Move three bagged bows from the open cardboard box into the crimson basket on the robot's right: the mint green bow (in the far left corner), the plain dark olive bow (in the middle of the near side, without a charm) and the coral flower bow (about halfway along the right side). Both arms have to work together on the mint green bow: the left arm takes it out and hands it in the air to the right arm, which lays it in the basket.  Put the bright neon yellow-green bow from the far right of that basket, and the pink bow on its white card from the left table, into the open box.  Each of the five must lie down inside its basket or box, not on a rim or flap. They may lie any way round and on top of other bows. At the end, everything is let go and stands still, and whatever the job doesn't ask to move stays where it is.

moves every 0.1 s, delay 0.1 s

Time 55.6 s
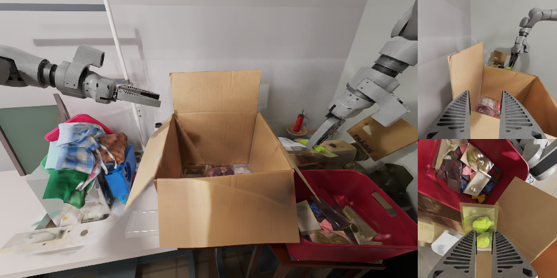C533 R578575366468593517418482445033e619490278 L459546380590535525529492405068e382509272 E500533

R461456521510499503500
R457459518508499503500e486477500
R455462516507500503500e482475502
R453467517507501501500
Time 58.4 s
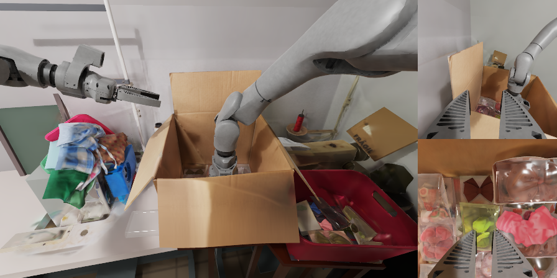C533 R511646361500600506400500502033e562505317 L459546380590535525529492405068e382509272 E500533

R501505500
R502502501
R502502501
R502502500
R502502500
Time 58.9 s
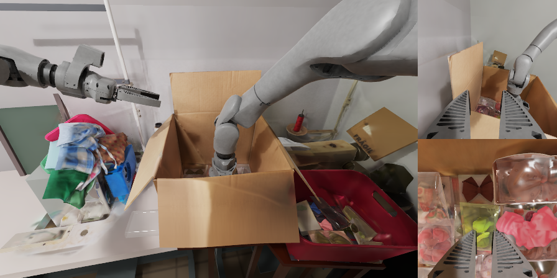C533 R512647361500600506400500502033e562506318 L459546380590535525529492405068e382509272 E500533

hold
hold
hold
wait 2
R499500500500500500515
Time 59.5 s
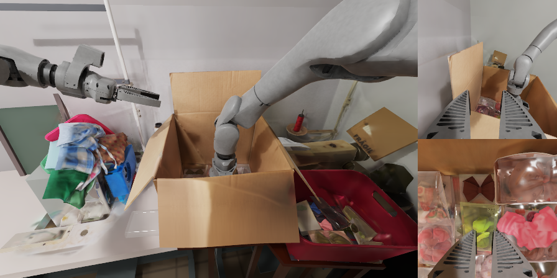C533 R512647361500600506400500501033e562506318 L459546380590535525529492405068e382509272 E500533

R499499501500500500515
R498486501500500500509
R498473500
R510464502500502497500
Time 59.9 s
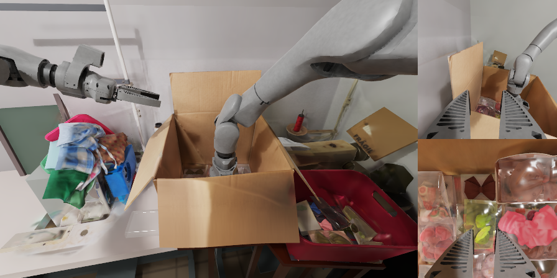C533 R512643361501600506400501501046e562504317 L458546380590535525529492405068e382509272 E500533

R525461504500503494500
R539476506501504491531
R549492507501504489531
R541501505500504491516e510504501
